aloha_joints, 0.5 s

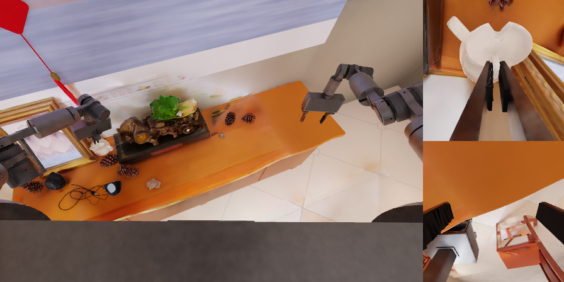R joints 166 -62 -132 6 41 78 -10, 705 -534 168, -13 1 -99, -7 -100 0, 96. L joints 44 54 -23 -47 -47 80 104, 600 612 116, -10 29 -95, -66 70 28, 6. Torso joints 178. Base. Camera 64 0 1036, 51 0 -86, 1 -100 0
[0.777, 0.949, -0.406, -0.822, -0.826, 1.400, 1.821, 0.07, 2.890, -1.088, -2.296, 0.111, 0.718, 1.370, -0.170, 1.00, 0.178, 0.000, 0.000, 0.000]

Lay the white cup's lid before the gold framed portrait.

[0.761, 0.891, -0.444, -1.017, -0.819, 1.544, 1.753, 0.00, 2.890, -1.088, -2.296, 0.111, 0.718, 1.370, -0.170, 1.00, 0.178, 0.000, 0.000, 0.000]
